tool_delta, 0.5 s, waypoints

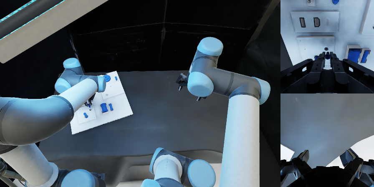R 226 668 434, -1 100 1, 80 1 -61, 85. L -324 905 519, 8 96 -25, 94 1 35, 11. Camera 982, 0 84 55, 100 0 0

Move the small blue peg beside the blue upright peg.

R500500500500500500501 L501494523500499500489
